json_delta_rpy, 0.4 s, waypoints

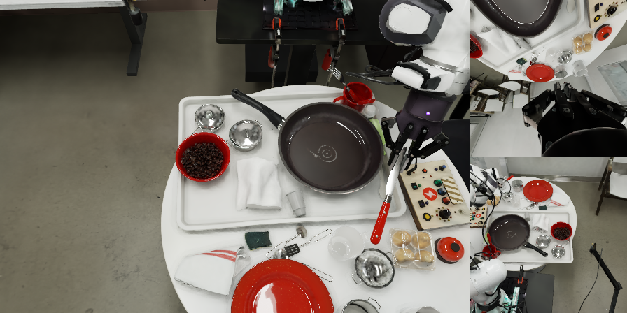R 713 75 326, 53 -21 -82, 41 91 4, 16. Camera 1022 -256 980, -46 0 -89, 1 100 -1

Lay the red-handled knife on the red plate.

{"arm": {"position": {"x": 92.4, "y": -87.2, "z": -123.8}, "rotation": {"roll": -3.8, "pitch": -1.2, "yaw": 11.1}, "grip": 0.00}}
